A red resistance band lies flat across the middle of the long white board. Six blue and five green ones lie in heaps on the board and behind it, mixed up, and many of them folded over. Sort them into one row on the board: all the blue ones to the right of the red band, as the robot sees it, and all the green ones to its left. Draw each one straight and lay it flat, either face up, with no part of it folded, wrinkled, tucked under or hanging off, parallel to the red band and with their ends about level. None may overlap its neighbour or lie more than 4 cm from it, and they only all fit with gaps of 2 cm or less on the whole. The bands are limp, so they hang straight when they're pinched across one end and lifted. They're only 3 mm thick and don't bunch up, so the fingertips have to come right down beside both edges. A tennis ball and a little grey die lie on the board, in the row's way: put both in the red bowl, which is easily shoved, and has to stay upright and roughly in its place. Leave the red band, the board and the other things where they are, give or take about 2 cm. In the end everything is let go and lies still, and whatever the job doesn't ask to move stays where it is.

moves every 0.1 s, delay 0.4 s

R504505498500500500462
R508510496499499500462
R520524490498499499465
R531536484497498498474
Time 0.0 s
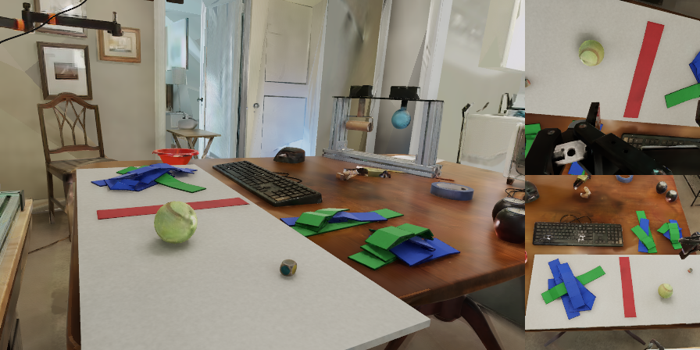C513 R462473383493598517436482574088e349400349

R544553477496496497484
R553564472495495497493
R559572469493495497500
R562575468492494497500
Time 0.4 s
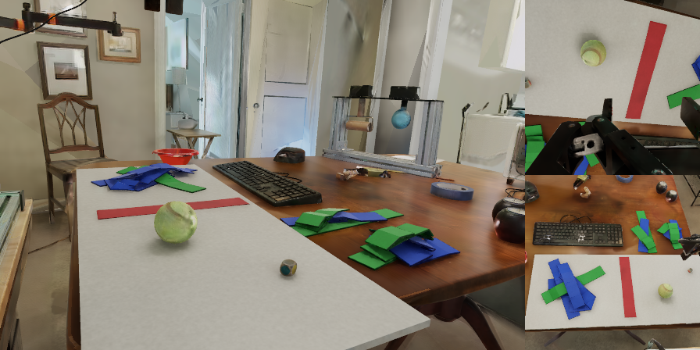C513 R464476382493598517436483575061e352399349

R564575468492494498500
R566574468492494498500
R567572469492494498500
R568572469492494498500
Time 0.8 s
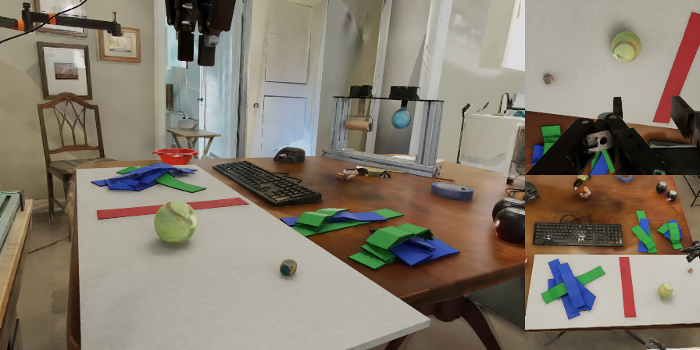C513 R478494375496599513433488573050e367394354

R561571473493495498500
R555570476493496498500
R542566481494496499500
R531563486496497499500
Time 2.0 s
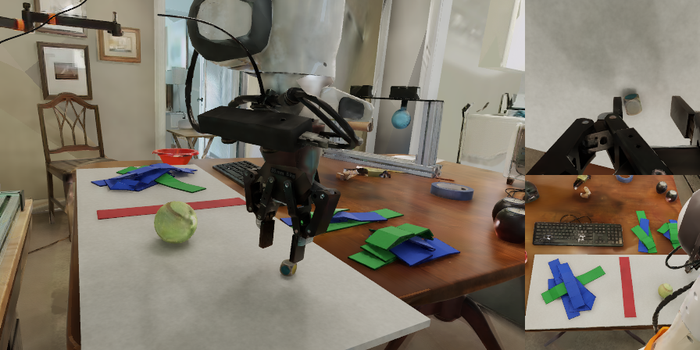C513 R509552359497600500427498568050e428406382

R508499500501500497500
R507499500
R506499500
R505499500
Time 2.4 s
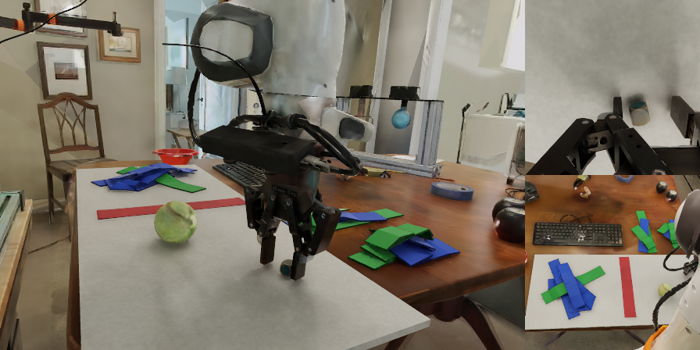C513 R509556358497600499426499568050e432409383

R503500500
hold
hold
hold
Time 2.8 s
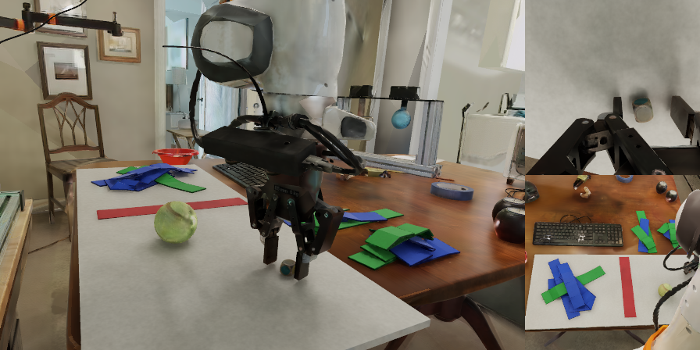C513 R510556358499600499426500568050e432409382

hold
R500500500500500500460
R500500500500500500460
R500500500500500500460
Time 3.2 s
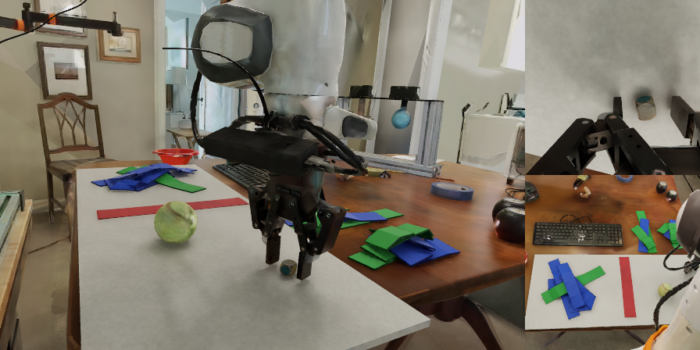C513 R511556358500600500426500568050e432409382

R500500500500500500463
R500500500500500500472
R500500500500500500481
R500500500500500500482
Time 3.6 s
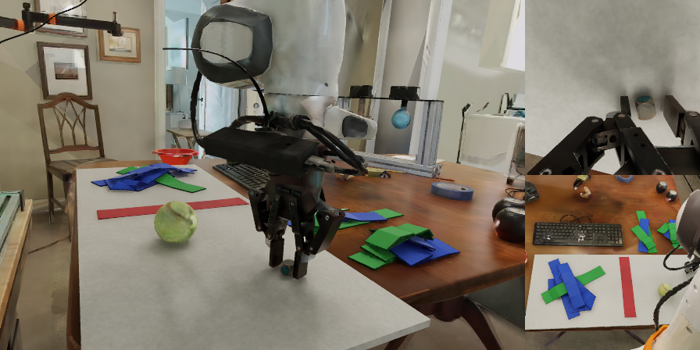C513 R511556358500600500426500568033e432409382

R500500500500500500482
R499496501
R499491502
R497478507
R495465511500500501490
R488449522
R480438532500500504490
R470438548501501505490
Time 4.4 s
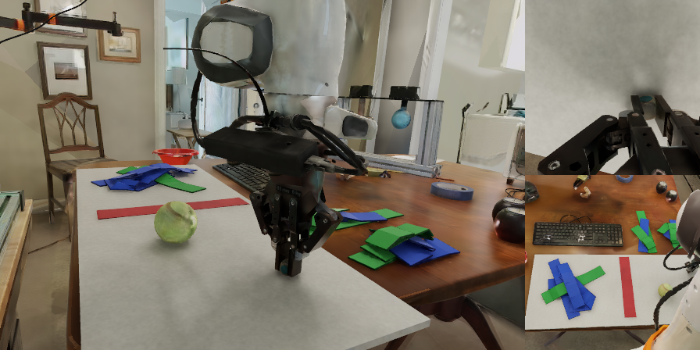C513 R511556358500600500426500568018e431408382

R461442559501501505490
R454457571501502506490
R449470577501502506490
R447483582500502507490
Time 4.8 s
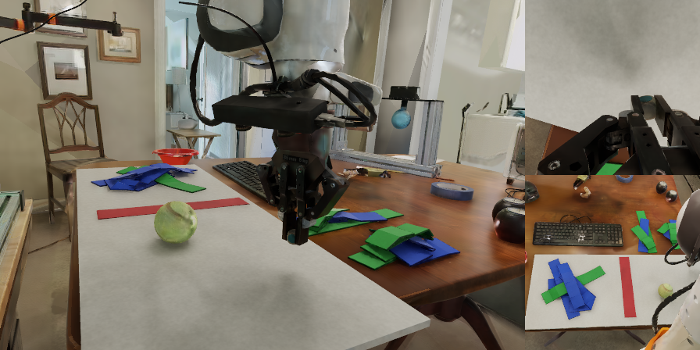C513 R513544364501600499425501566018e425404382

R446491585500501507490
R447494585499501507490
R449495584498501507490
R451495583498502507490
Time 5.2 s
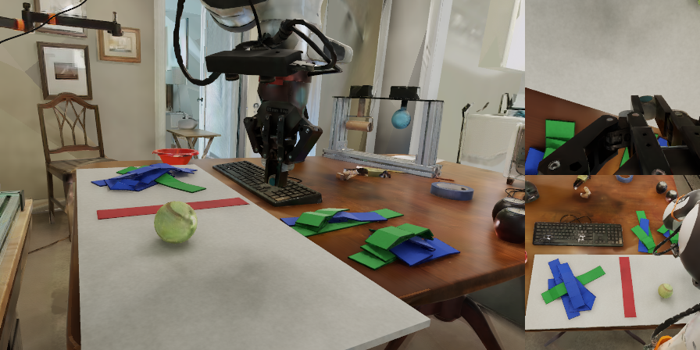C513 R505532386497600501425497566018e412397381

R453495582498502507490
R455494583498502507490
R458495584498502507490
R460497585498503507490
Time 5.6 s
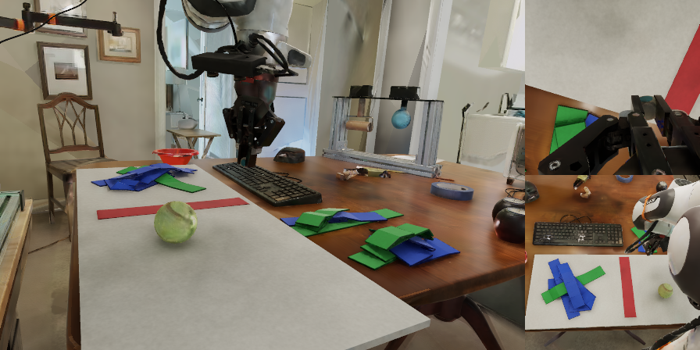C513 R492532415492600502425493565017e407395384

R462500585497503507490
R464502585497502507490
R465503586496502507490
R466503587496502507490
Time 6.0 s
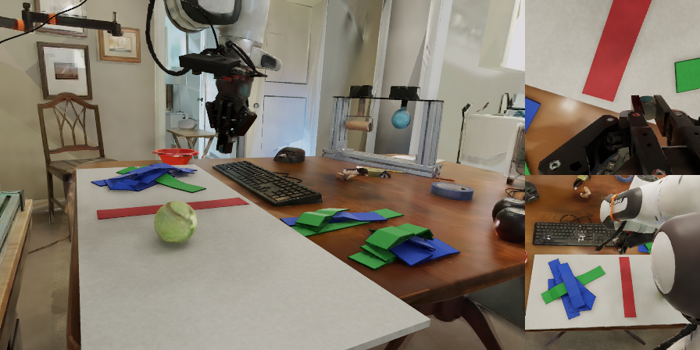C513 R478530443487599503424488564017e405395390

R466503587496502507490
R466503588496502507490
R467504588496502507490
R468504588496502507490
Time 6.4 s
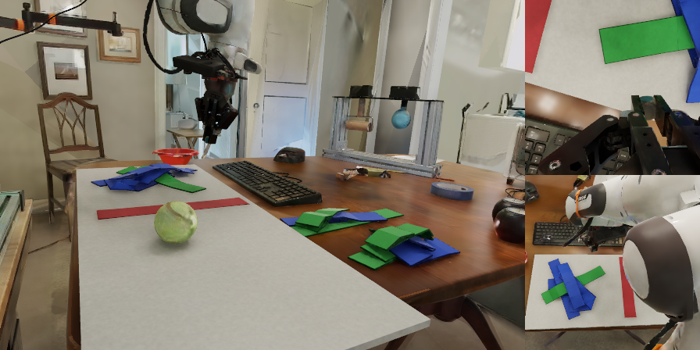C513 R466530470482598504425484564017e405399400

R468504589495502507490
R468504590495502507490
R468504591495502506490
R470508588495502505490
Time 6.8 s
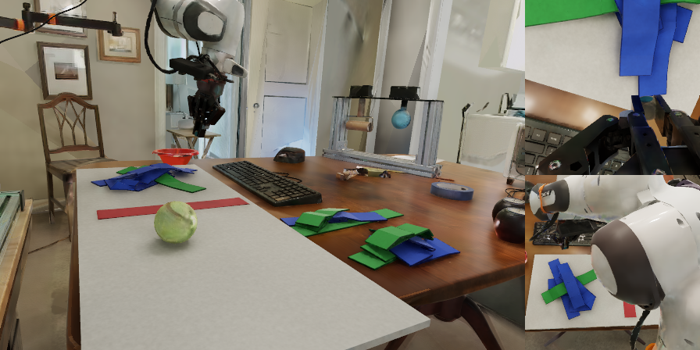C513 R455529498477597504426479563017e407406412

R471511584495502505490
R474521572495502504490
R476529561495502504490
R480542543495502502490
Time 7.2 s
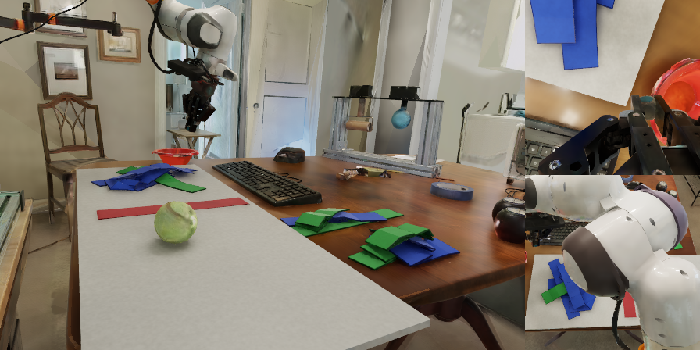C513 R443529525471595505427475563017e409417426

R483550530496502501490
R486553516496501501490
R488551508496501500490
R492541505497502499490
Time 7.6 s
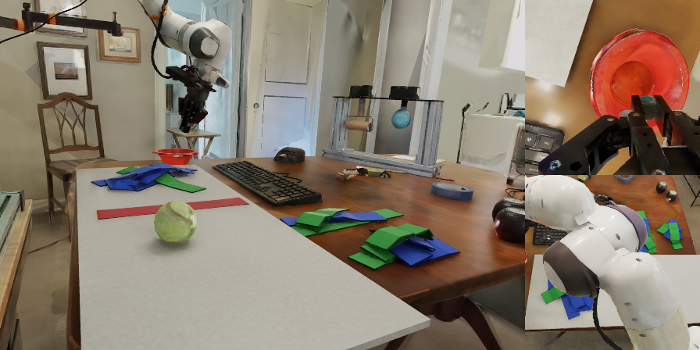C513 R434534547466594504428471563017e410434438

R494533504497502498490
R495521503498502498490
R496512502498501498490
R497505501498501498490
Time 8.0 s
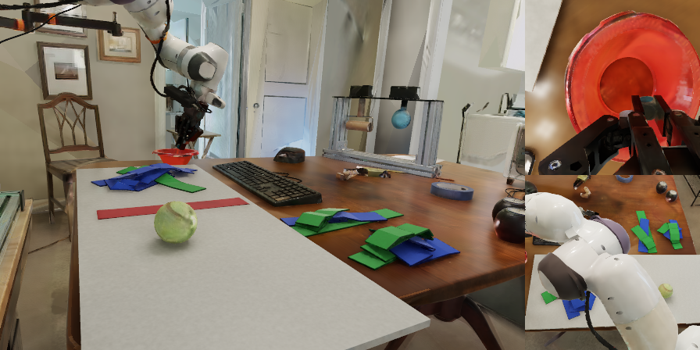C513 R430550551464593503429471564017e411447444

R497502501498501498490
R497501500497501498490
R497502500497501498490
R497503499497501498490
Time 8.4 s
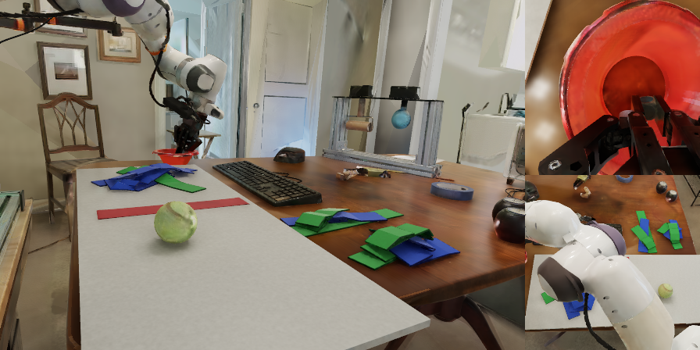C513 R429557552464593503429471564017e411451445

R497503498497501498490
R499502497497501498490
R502501496
R503500496
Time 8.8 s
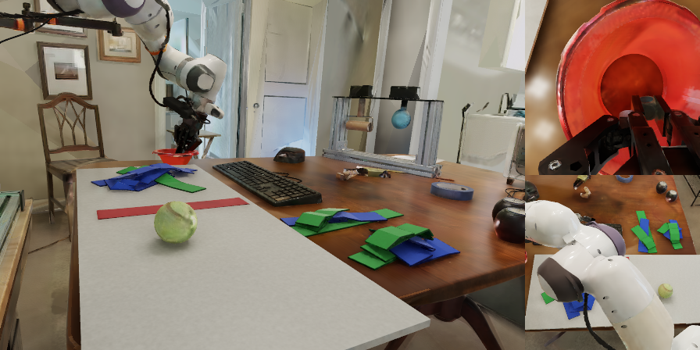C513 R429556553464593503429471564017e411452446

R503499496
R502499497
R501499497
hold
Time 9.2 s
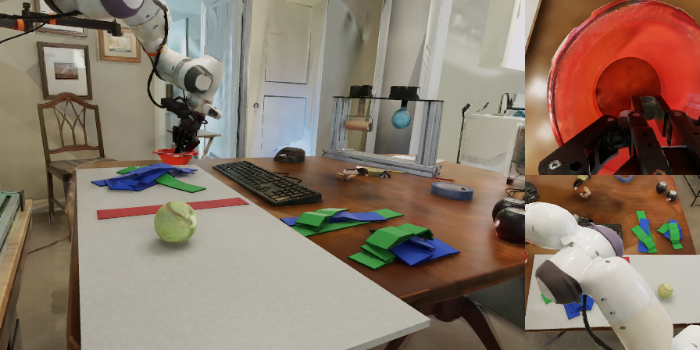C513 R428557553465594502430472566017e410452446

hold
hold
hold
hold
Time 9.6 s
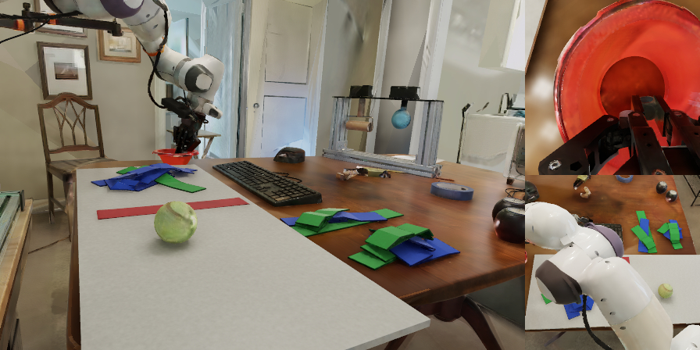C513 R429557552466594501429474566017e410452446

R500499500500500501514
R500499500500500501510
R500499500500500501510
hold
R500495500
R500490500
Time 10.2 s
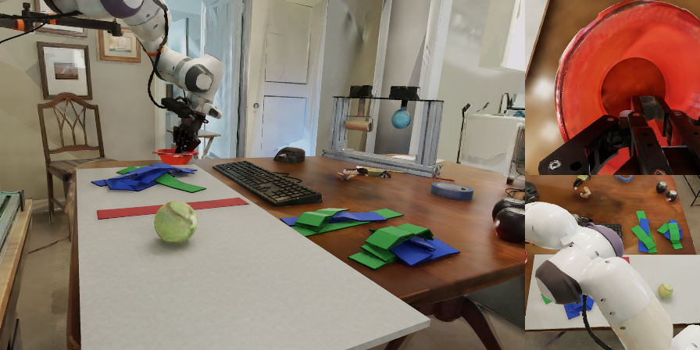C513 R429557552466594501429474566020e410452446

R500475500500500500500
R500462500
R501448493500501499500
R503439486500501498500
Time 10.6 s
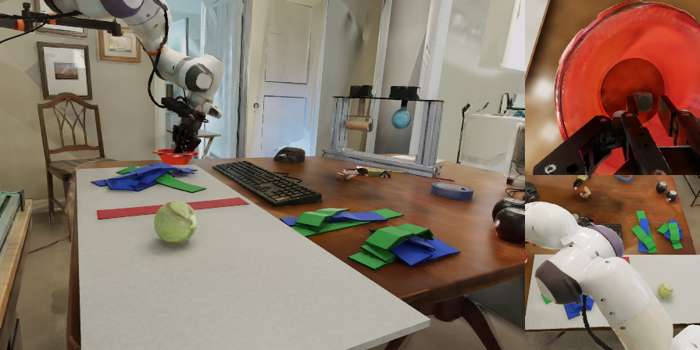C513 R428557552466594501429474566026e410452446

R506445465499502497540
R507455446498502497540
R510472421497502496540
R513484405498502495540
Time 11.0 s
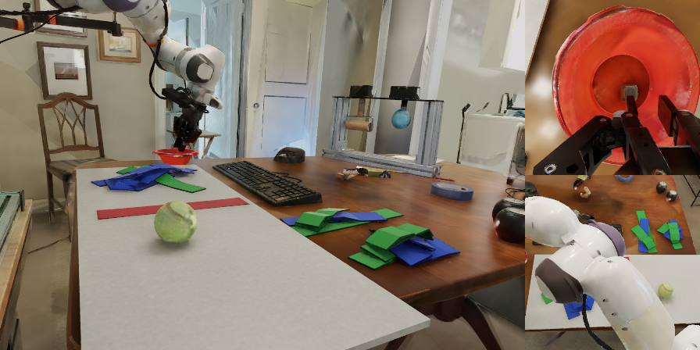C513 R429547554466594502429474566026e409448445

R514493392499502495540
R511499383500502495532
R508503376499501495523
R505505374499501495515
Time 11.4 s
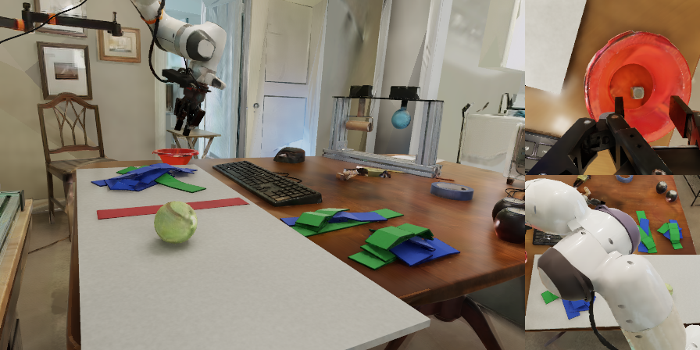C513 R434534544470595501430477568051e408432438

R505504377500501495506
R506498384502501494500
R508495388503500493500
R509493391503500493500
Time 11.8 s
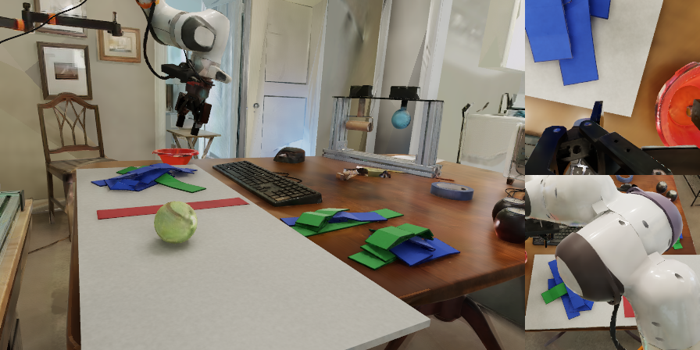C513 R442533516475597500432482571085e406414423

R509493394503500493500
R510493396503501493500
R510494398504501493500
R510494399504500492500
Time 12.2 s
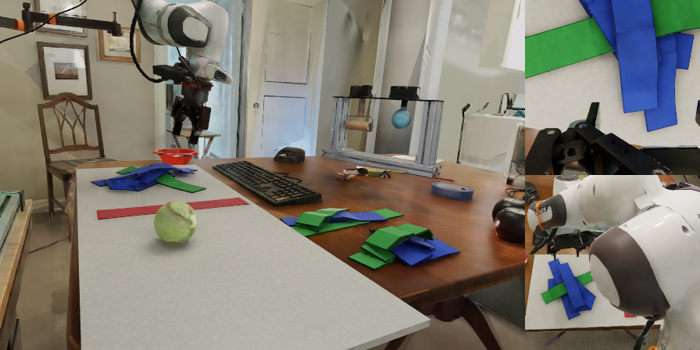C513 R448535484479598498434487574088e403401407

R510494401504500492500
R510494403504500492500
R510494405505500492500
R511494407505500492500
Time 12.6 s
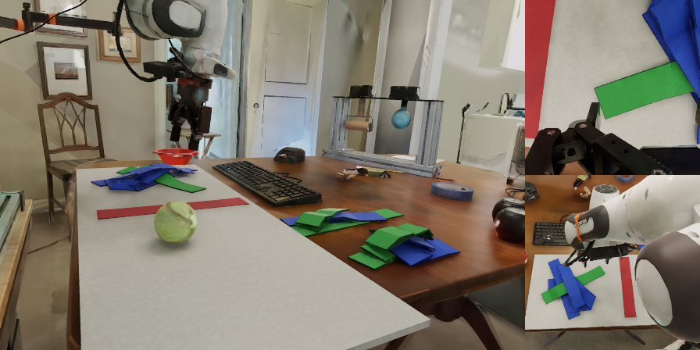C513 R455534453484599497436492576088e399394391

R511495408505500492500
R512495410505500492500
R511500418504500492500
R510504427504500492500
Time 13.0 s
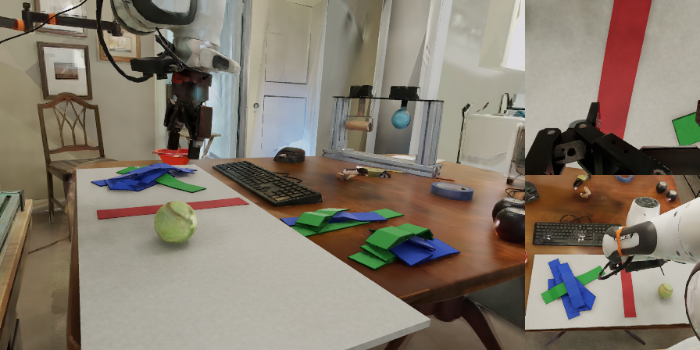C513 R462534418490599496438497578088e393391374

R508515445504499493500
R506525460503498494500
R503535478502497495500
R502544489501497497500
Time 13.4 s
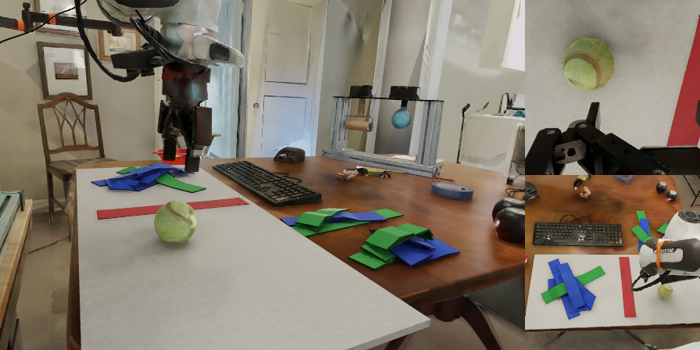C513 R467534393494600497440499580088e388390365

R501543496501497498500
R502540499500497498500
R503529499499497498500
R504520499499498498500
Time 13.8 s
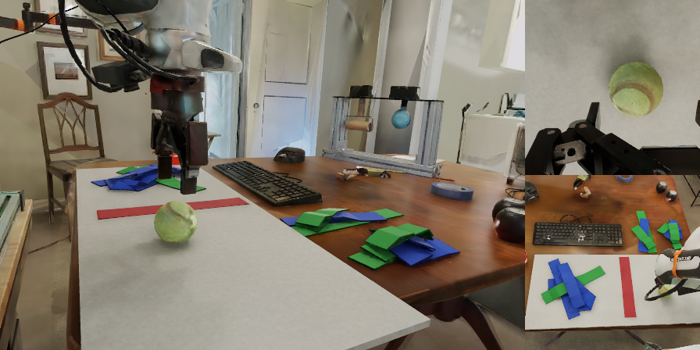C513 R468540380498600500441499581088e390391364

R506510499499498497500
R507504500500498497500
R506501501501498497500
R505501502501498497500
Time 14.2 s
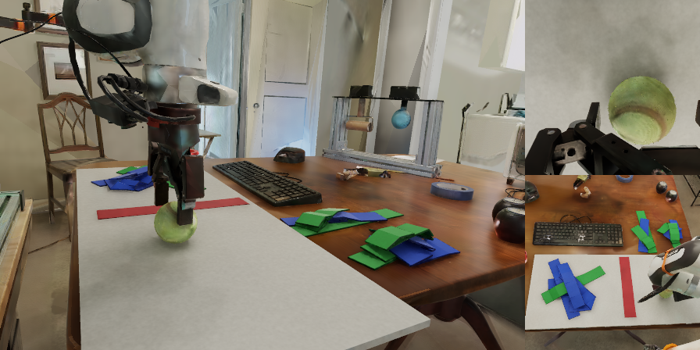C513 R467550379497600500440498580088e401392372

R505501502501498497500
R504501502501498497500
R503501501
hold
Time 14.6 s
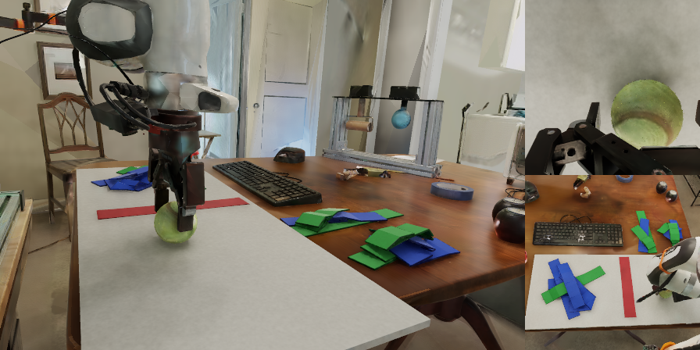C513 R468552379497600499440499580088e404393374

hold
R498501501
R498501501
R498500501
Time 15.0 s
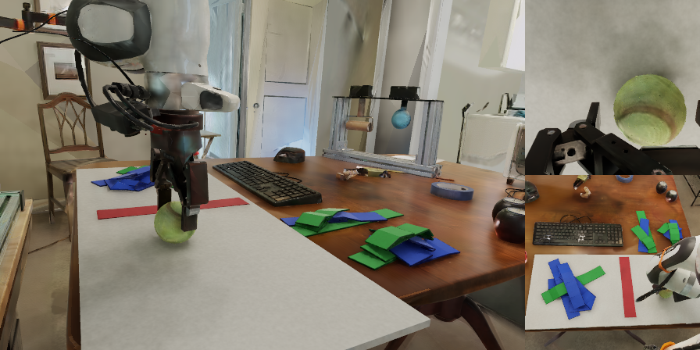C513 R469551379499600500439500579088e404393375

hold
hold
hold
hold
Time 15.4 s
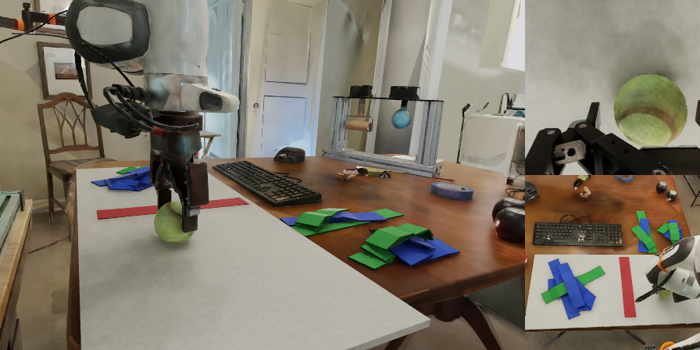C513 R469552379500600500439500579088e404393375

R500499500500501500460
R500499500500501500460
R500500500500501500460
R500500500500501500460
R500500500500501500460
R500500500500501500460
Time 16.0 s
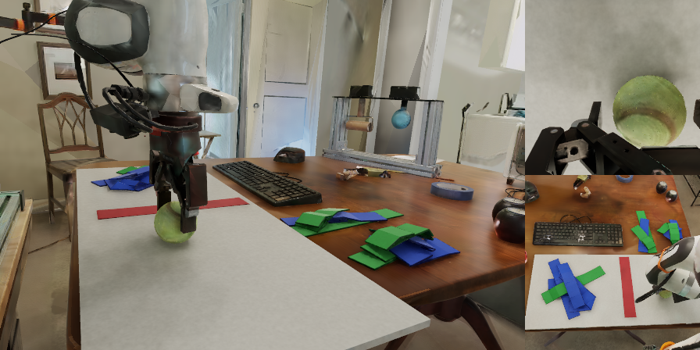C513 R469552379500600500439500579080e404393375

R500500500500501500460
R500500500500500500460
R500495501500500500460
R499491502
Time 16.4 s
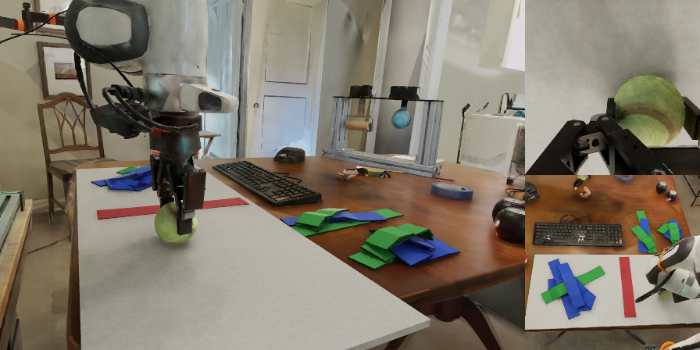C513 R469552379500600500439500579060e404393375

R498479507
R496467511
R492455522501499503490
R489446531502499504490
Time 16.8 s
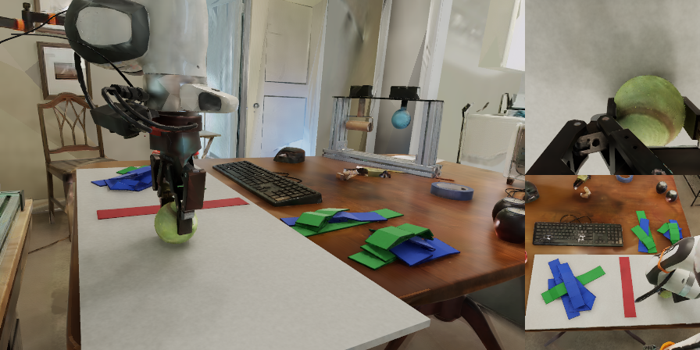C513 R469552379500600500439500579059e404393374

R486446546502499505490
R485449557501498505490
R482463570500497506490
R479475580500497507490
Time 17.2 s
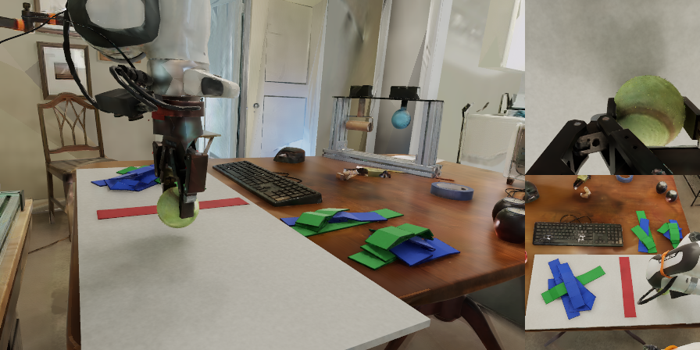C513 R468545384499600499438500579059e397392370

R478487587500497509490
R479494590499496510490
R481498590498496510490
R483502591497496510490
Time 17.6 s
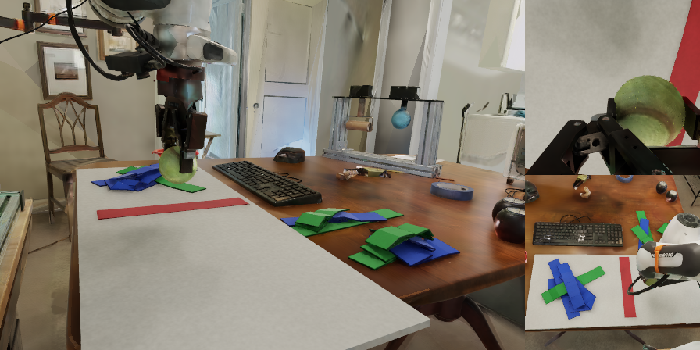C513 R464533403496600502437496577059e386390364

R484504592497496510490
R485505594497496510490
R486505595497496510490
R486505596497496511490
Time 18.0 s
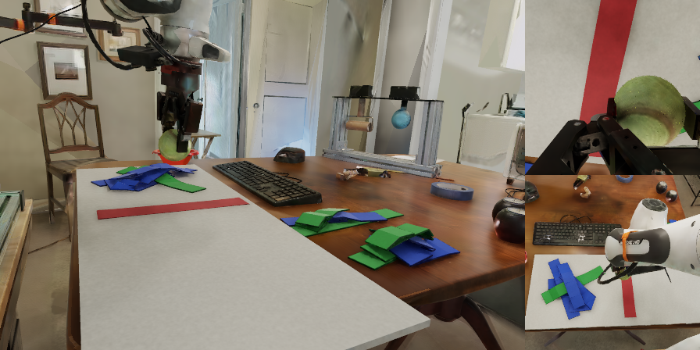C513 R455529431489599504434489575059e389390371

R485505597497496511490
R485505598497496511490
R485505598498496510490
R485505599498496510490
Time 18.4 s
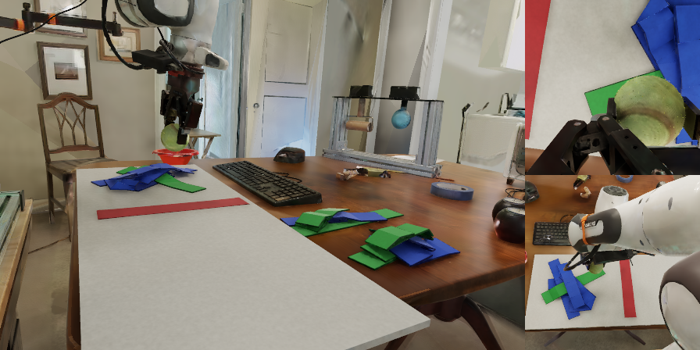C513 R448529459481598504432484572059e395393387

R485505599498497510490
R484505600499497510490
R484505600499496510490
R484506600499496510490
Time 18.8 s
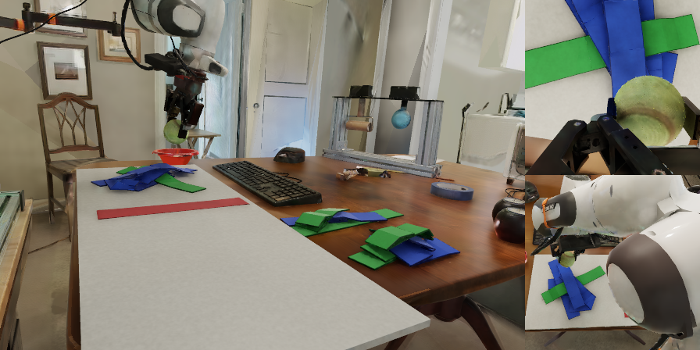C513 R442529487473596504431478569059e401399404

R485511593499496510490
R485517586499496509490
R485527570498497508490
R485535557498497506490
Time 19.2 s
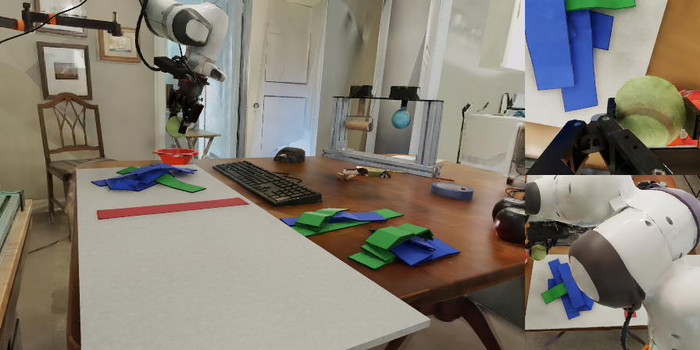C513 R435529516466594504431472567059e405410420

R487541539498498505490
R488543525498498504490
R491537514498499503490
R493530508
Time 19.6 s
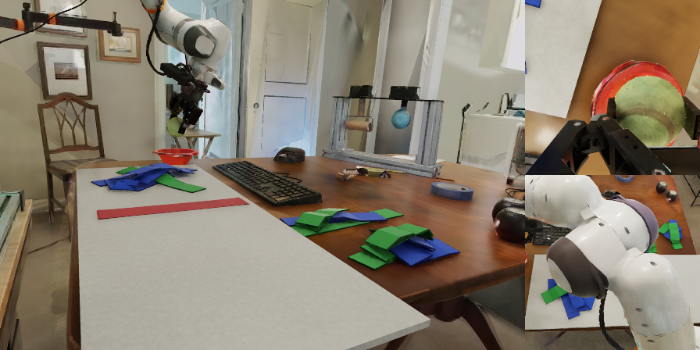C513 R429533539460591504431467565059e409427434

R497519506
R499511505
R500505505
R500502504
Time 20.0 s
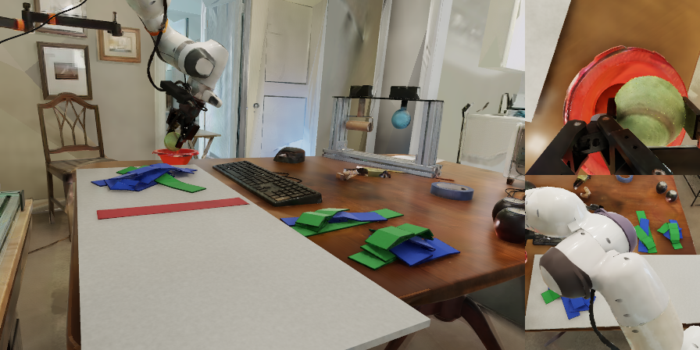C513 R425545546457590502431466564059e411439441

R500501504
R499502503
R499502502
R499503502
